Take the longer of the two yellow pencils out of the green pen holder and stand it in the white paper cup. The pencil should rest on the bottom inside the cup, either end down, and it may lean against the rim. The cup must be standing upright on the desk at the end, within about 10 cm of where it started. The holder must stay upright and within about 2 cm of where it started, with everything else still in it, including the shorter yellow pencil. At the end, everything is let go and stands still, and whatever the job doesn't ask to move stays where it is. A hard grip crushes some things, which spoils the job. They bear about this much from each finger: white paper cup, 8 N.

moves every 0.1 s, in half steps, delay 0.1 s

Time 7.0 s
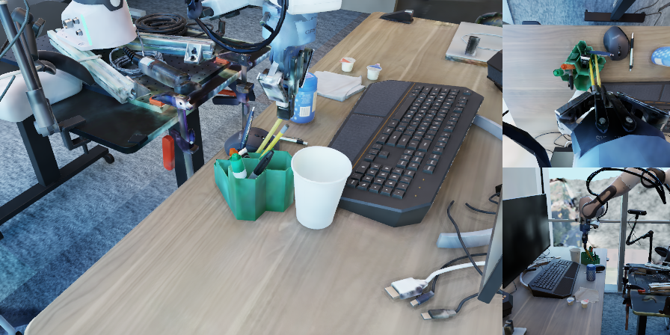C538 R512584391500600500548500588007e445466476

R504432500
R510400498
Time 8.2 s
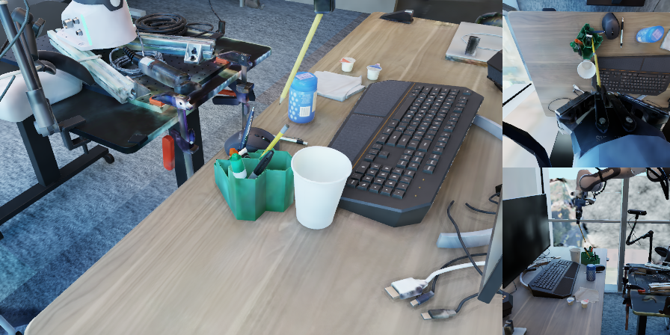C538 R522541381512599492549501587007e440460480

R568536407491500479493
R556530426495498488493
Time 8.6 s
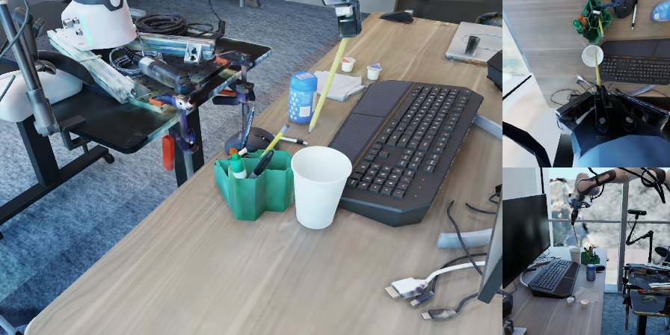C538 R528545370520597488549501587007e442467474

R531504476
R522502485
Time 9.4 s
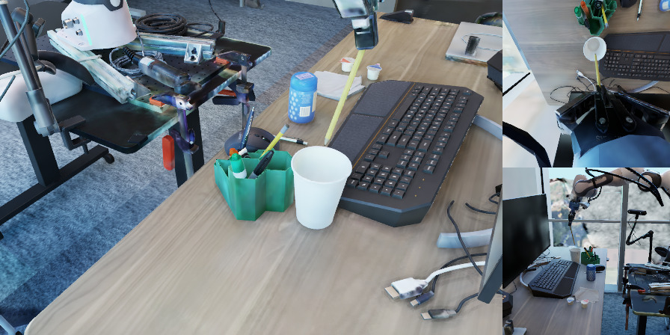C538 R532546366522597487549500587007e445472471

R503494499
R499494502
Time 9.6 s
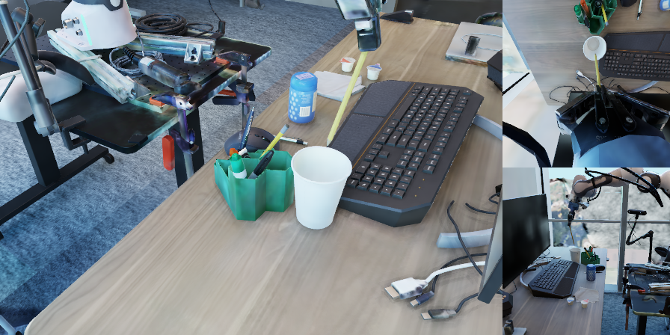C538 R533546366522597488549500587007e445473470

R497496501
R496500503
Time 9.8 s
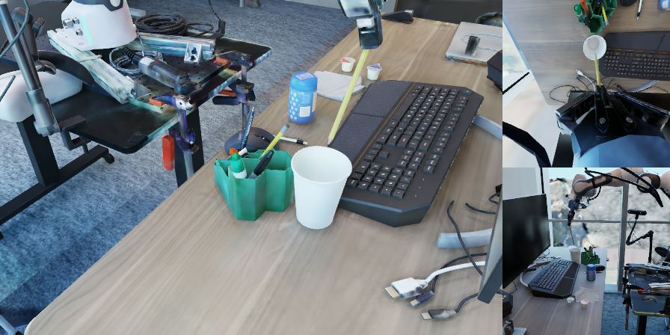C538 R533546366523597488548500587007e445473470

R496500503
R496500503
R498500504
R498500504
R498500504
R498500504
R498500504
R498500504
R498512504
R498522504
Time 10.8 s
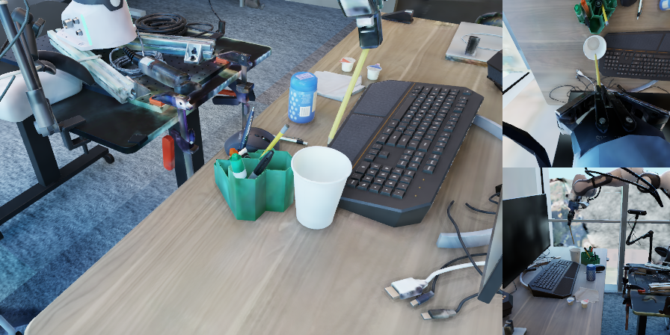C538 R533546366522597488548500587007e445473470

R502550501
R505574498
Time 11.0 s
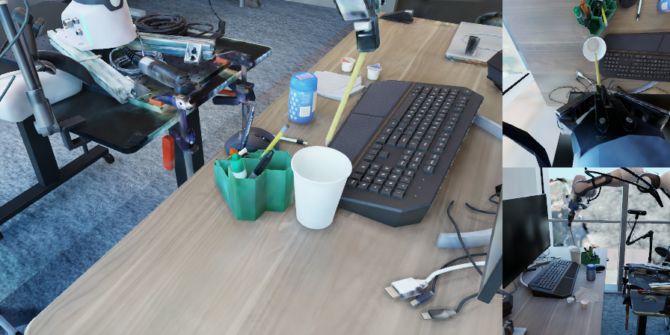C538 R532548367522597489548499587007e445473470

R511602492
R513624489
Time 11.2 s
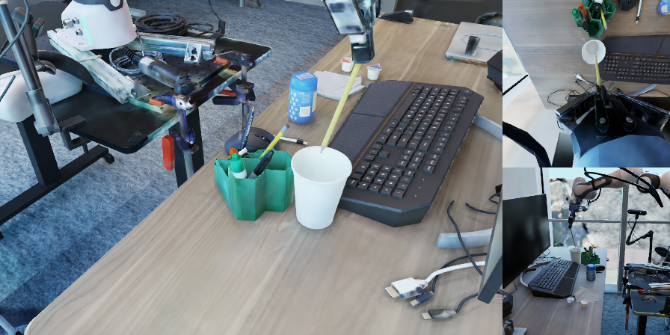C538 R532553368521597490548499588007e446474470

R514622487495500497493
R513612484495500497493
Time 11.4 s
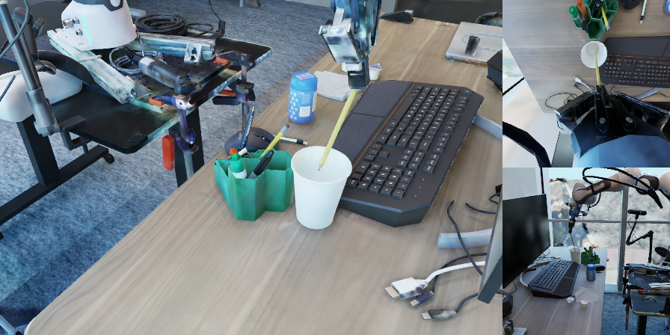C538 R532562368521597490548498588007e447476469

R513586484493500496493
R514564483494500494493
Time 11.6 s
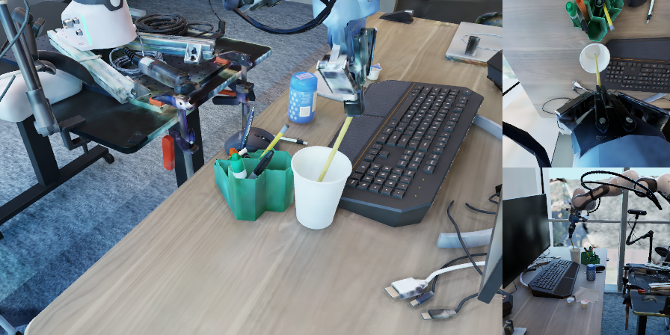C538 R532571368520597490548499588007e448479467

R513542484494500494493
R513530484494502494493
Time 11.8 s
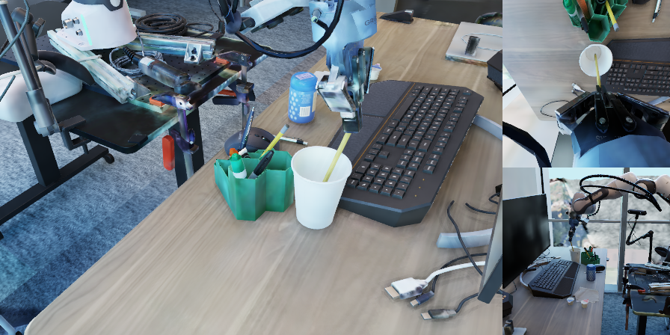C538 R533576368520597490548499588007e449481467

R512516486494502494493
R512508486496500495493
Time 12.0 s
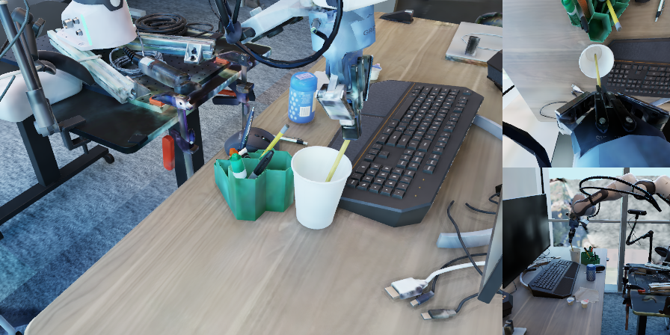C538 R533578367520597490548499588007e449482466

R511504488496500495493
R509502487496500495493
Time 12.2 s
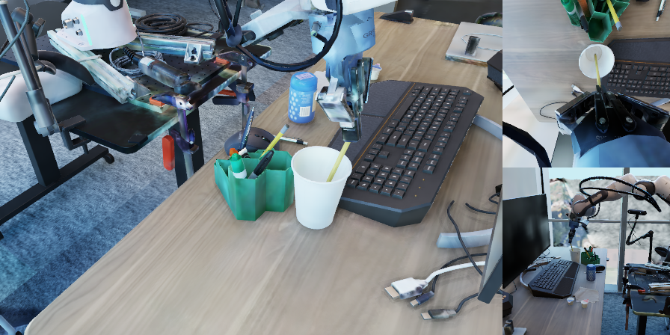C538 R533579368520597490548499588007e449483466

R509502487496500495493
R509502487496500495493
R508502489495500497493
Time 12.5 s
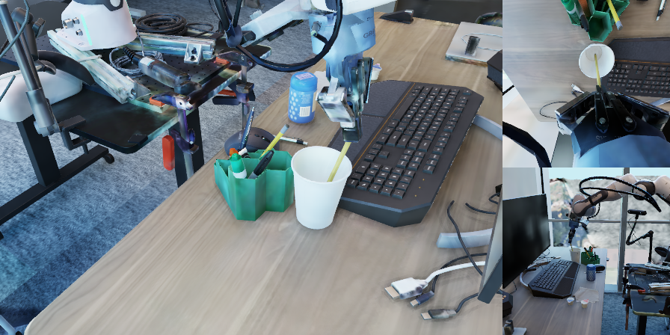C538 R533579367521597490548499588007e449483466

R507502490
R506502494
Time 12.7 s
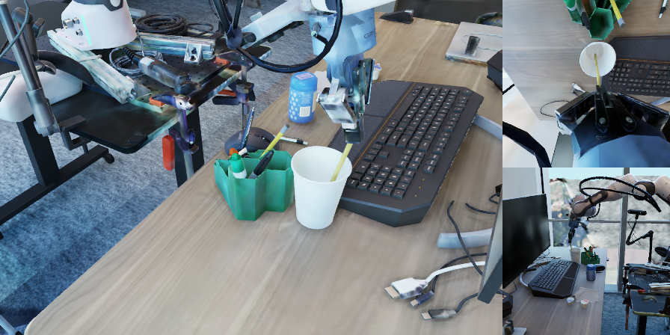C538 R534579366522597489548499588007e449483466

R504500497
hold
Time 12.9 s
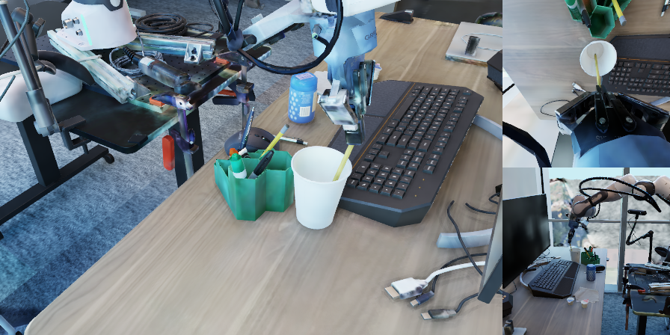C538 R534579366522597488548500588007e449483466

hold
R501498498500500500529
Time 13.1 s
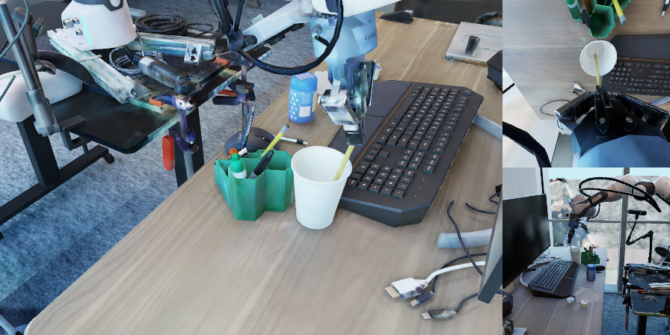C538 R534579366522597488548500588007e449483466

R501498498500500500529
R500500500500500500528
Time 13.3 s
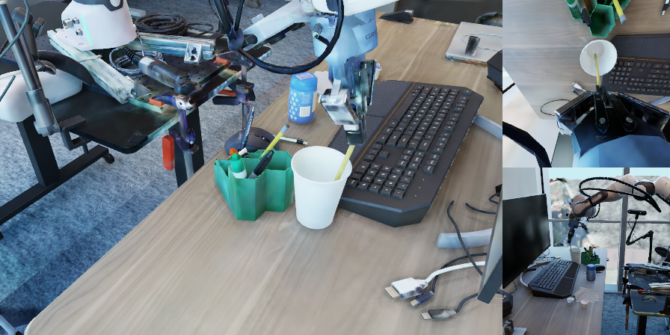C538 R534579366522597488548500588013e449483466

R500500500500500500519
R497490501500500500519
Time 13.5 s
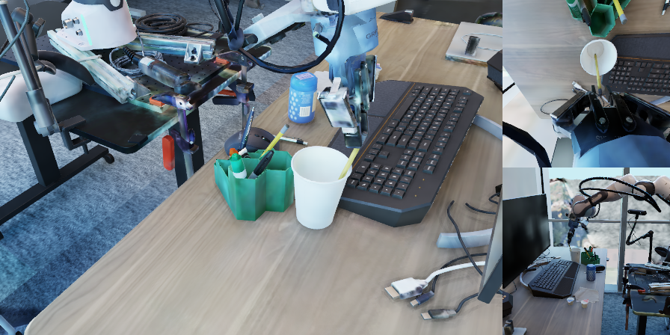C538 R534579366523597488548500588030e449483466

R496478503500500500510
R493444505500500500540
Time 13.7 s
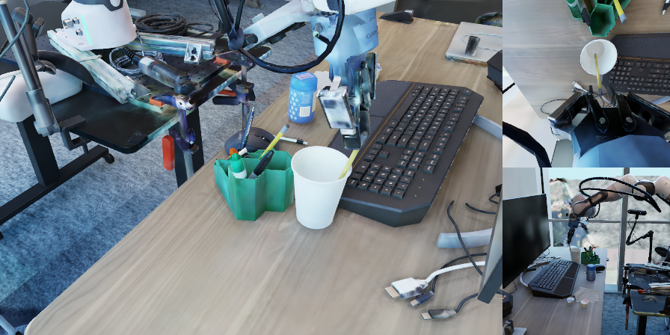C538 R534578366523597488548500588040e449483466

R486414509502500501537
R482398513501500503540
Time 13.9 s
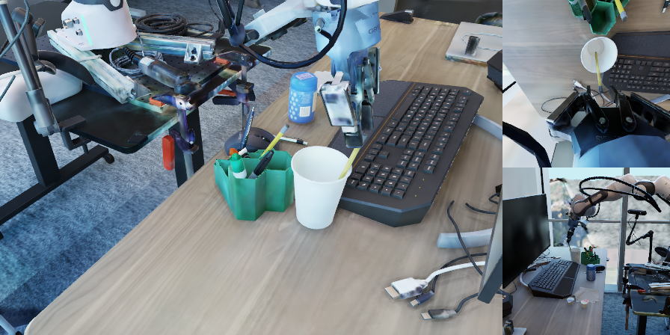C538 R535576365524596487548500588049e449483466

R474394518504500505534
R471418521506502506526
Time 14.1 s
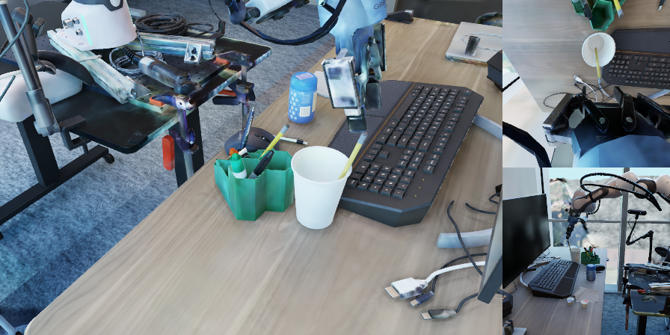C538 R536568365525596486548501588067e448480467

R469442520505502507517
R473470517505502507508
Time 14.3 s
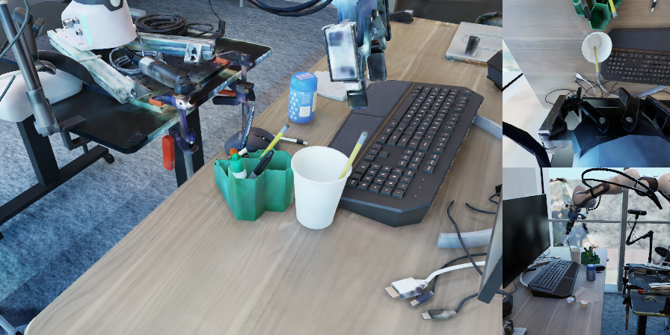C538 R535562365525596486548500588084e447477468

R474488515505502507500
R474498515505502507500
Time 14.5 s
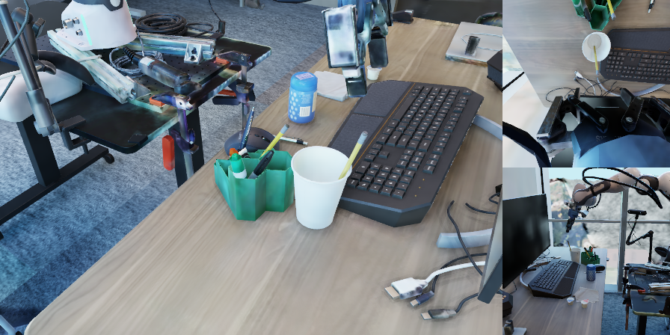C538 R535559365525596486548500588088e447476469

R475498514505502507500
R475498514503502506500
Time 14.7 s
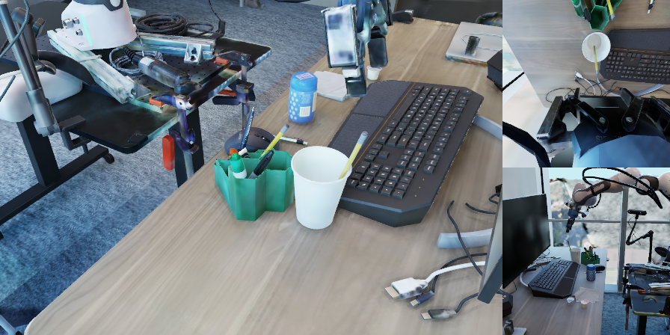C538 R535559365525596486548500588088e447476469

R476498515503502506500
R477496513503502506500
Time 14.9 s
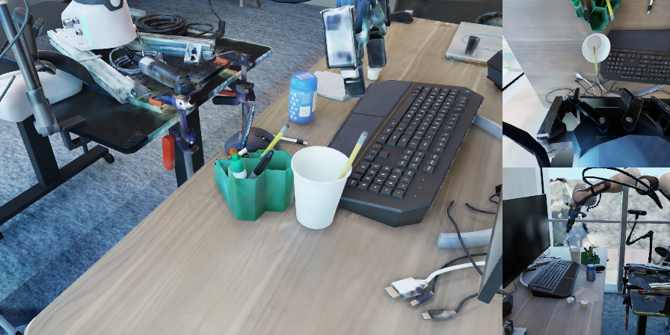C538 R534560365525596487548500588088e446476469

R483494511
R489494508
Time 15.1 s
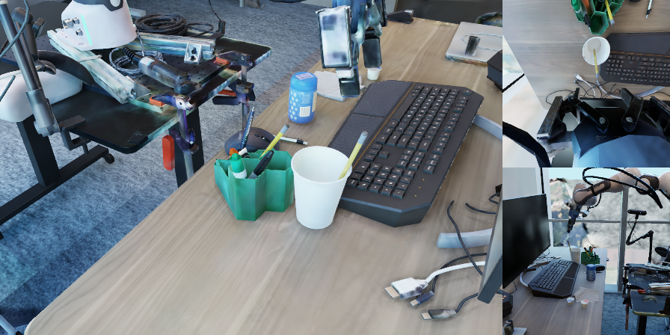C538 R533560366523596488548500588088e446475469

R494496506
hold
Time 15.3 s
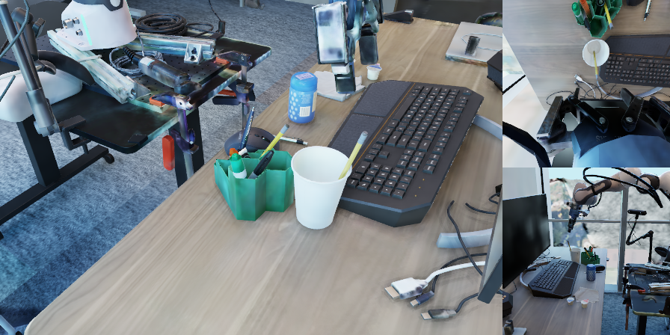C538 R532559367522597488548500588088e446474469

hold
R504504500
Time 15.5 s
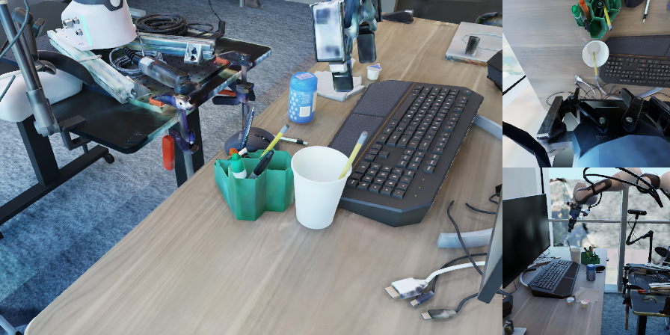C538 R531559367522597488548500588088e445474469

R505502498
R505500498
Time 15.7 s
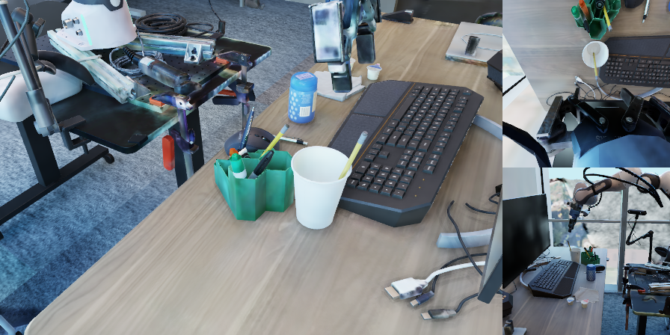C538 R531559367522597488548500587088e445474470

R505500498
R506500497
R505500496
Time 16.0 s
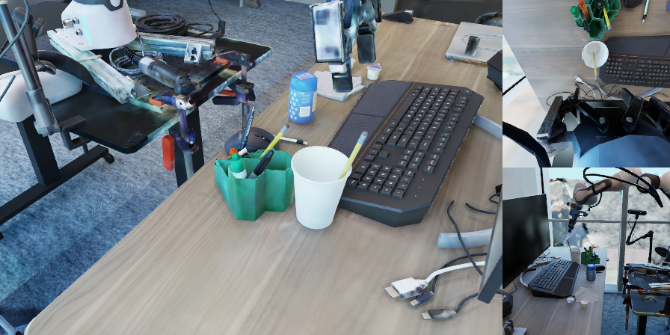C538 R531559368522597488548500588088e445474470

R503500495
R503500495
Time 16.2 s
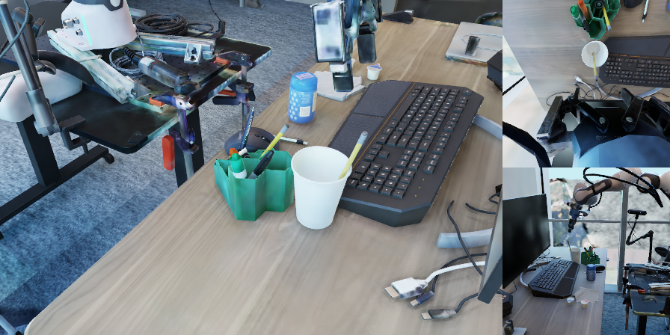C538 R532559368522597488548500588088e446474470

R503500495
R503500495
R503500495
R503500495
R503500495
R502502496
R502502496
R502504496
R502504496
R502504496
hold
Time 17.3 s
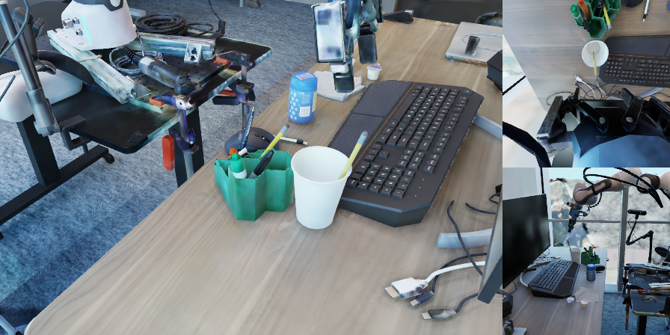C538 R532559367522597488548500588088e446474470

done
